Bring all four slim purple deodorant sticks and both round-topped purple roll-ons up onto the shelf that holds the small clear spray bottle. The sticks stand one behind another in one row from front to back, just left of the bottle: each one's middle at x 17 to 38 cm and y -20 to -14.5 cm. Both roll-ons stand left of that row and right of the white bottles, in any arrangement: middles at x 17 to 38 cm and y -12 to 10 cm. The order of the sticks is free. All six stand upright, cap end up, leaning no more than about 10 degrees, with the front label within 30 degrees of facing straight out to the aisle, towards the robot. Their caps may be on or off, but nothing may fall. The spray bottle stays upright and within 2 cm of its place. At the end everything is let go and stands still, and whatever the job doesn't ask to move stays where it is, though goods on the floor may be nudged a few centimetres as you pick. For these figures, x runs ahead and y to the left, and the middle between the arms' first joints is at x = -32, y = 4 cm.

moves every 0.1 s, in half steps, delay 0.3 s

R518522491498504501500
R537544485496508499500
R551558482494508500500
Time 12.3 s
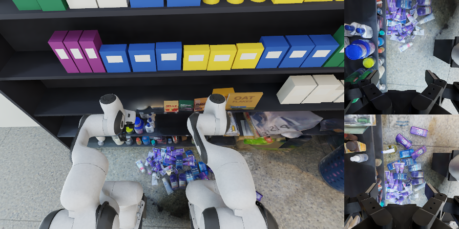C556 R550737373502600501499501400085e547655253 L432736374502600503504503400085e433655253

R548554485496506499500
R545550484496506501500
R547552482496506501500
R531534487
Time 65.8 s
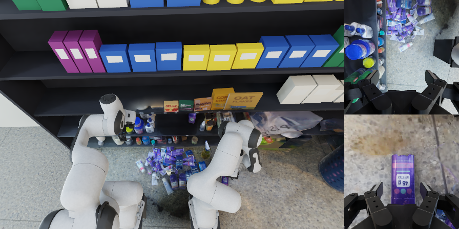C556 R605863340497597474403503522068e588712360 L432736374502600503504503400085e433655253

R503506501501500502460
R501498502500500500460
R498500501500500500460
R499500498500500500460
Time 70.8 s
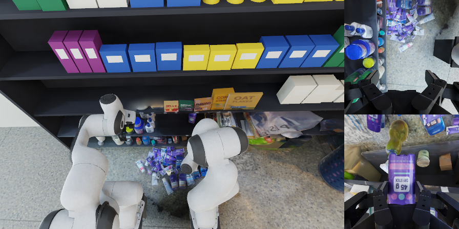C556 R549804380537565567407519533048e540651317 L432736374502600503504503400085e433655253

R468476530522492503490
R472470542528492501490
R472476535523492500490
R477482538522492501490
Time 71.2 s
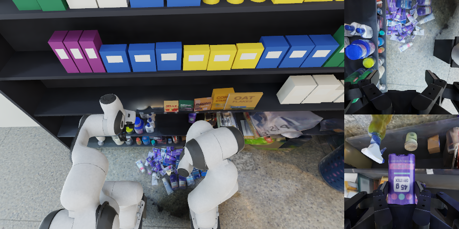C556 R541798387532553578405511530048e537651316 L432736374502600503504503400085e433655253

R483476553527490503490
R483480548522490503490
R497500546513494502490
R510500558511498500490
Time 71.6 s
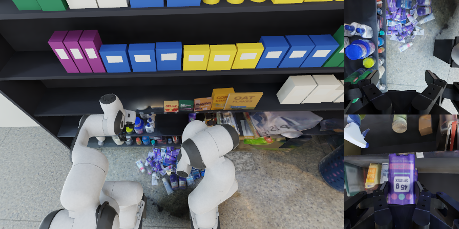C556 R535792396525539589403504526048e534652318 L432736374502600503504503400085e433655253

R515504567511498500490
R516514564
R516514558
R518514557
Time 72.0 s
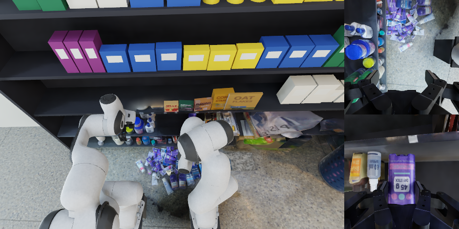C556 R534791407520529593402500521048e531656326 L432736374502600503504503400085e433655253

R515514550
R511512537
R510510528
R511506524
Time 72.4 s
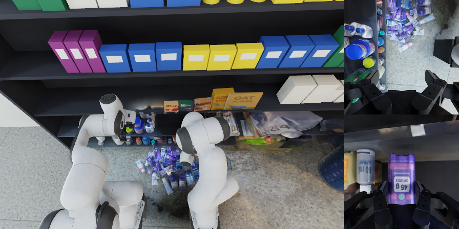C556 R536793418520528594402499521048e530660333 L432736374502600503504503400085e433655253

R509506520
R507504513
R506504511
R508504510
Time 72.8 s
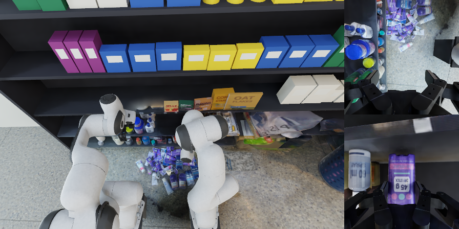C556 R538796425520528594402499521048e530663337 L432736374502600503504503400085e433655253

R509506514e486510507
R508508512e484512508
R503506509
R503502503
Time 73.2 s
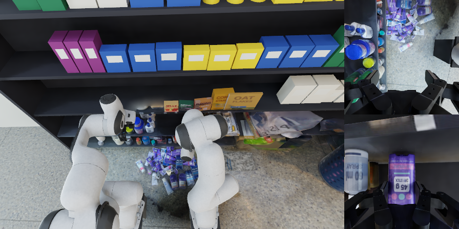C556 R538797428520528594402499521048e529664339 L432736374502600503504503400085e433655253

R506500500
R506500498
R504498499
R504498499
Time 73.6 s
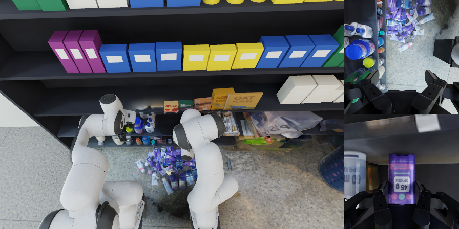C556 R539798429519528594402499521048e527666340 L432736374502600503504503400085e433655253

R504500499
R504500499
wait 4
R500498500499500498519
R500498500499500498519
R500498500500500500519
R500500500500500500513
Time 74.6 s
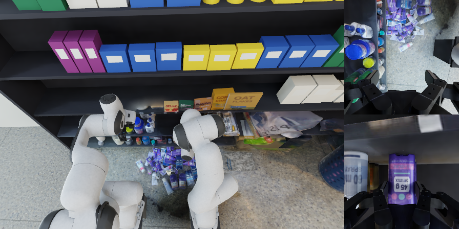C556 R539798429520528594402500521048e528666340 L432736374502600503504503400085e433655253

R494496470500500500505
R488490443
R488488449
R490484453
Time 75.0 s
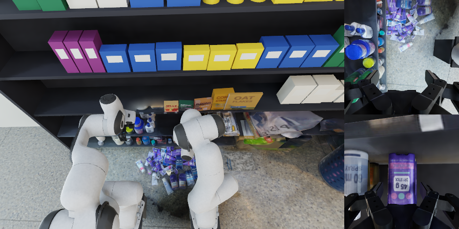C556 R539798429520528594402500521067e528665339 L432736374502600503504503400085e433655253

R489486451
R485482427
R488484449
R497496455494502502500
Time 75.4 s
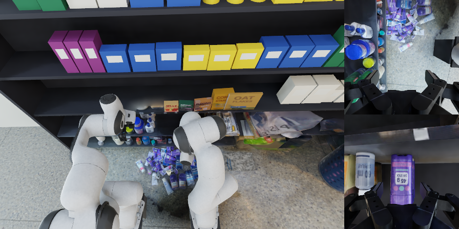C556 R537796420520528594402500521068e527662335 L432736374502600503504503400085e433655253

R500504447486506503500
R497504431482506504500
R510508437478508504500
R528526446472510506500
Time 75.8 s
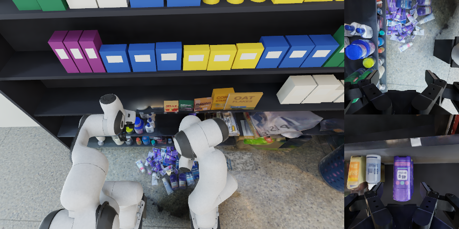C556 R535794407521531593402500522068e529658328 L432736374502600503504503400085e433655253

R529524462478508504500
R530520464480506503500
R533528456473506503500
R535526462475506502500
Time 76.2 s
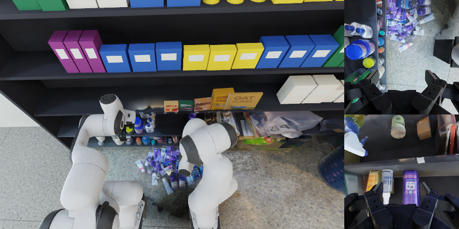C556 R539798394525547585404501528068e534653321 L432736374502600503504503400085e433655253

R537522468477504502500
R539532459473504503500
R537530461475504502500
R540526469477504500500
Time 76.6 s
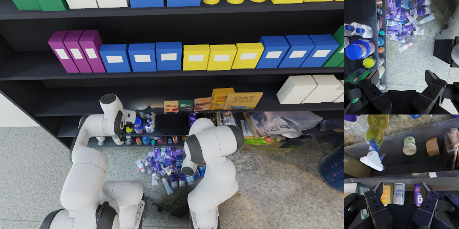C556 R545803386528560575405504532068e538652319 L432736374502600503504503400085e433655253

R538532463473504501500
R539530465473504501500
R543530472475502500500
R542534468473504501500
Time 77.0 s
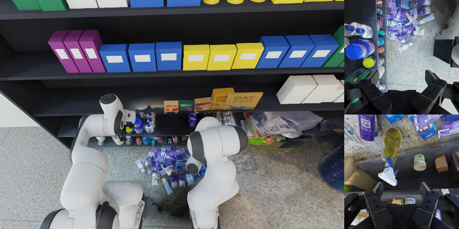C556 R553809377529573561407509534068e541652320 L432736374502600503504503400085e433655253

R544536468475504500500
R544536474477504502500
R543538472476506504500
R546540473474508505500
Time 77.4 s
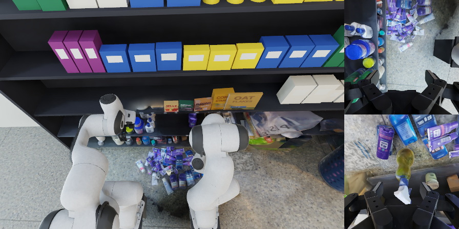C556 R562816369531584545408515535068e543655326 L432736374502600503504503400085e433655253

R546542486477510508500
R543548491479512512500
R543546491481512511500
R540550501484514514500e577548549
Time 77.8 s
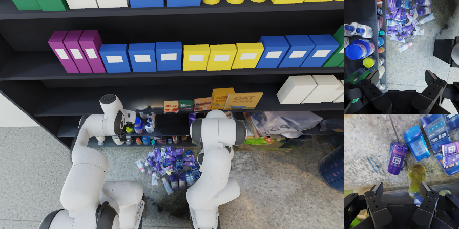C556 R571823363530591528409518537068e546661337 L432736374502600503504503400085e433655253

R534550511486518520500e600550537
R532542508489514517500
R532542514491512518500
R507540525494514519500
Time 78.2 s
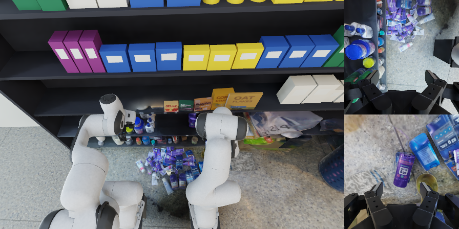C556 R578833362524596514412515545068e554670347 L432736374502600503504503400085e433655253

R511542526494514519500
R519528512495508510500e556534504
R507518508497504510500e550520493
R499518509498506511500
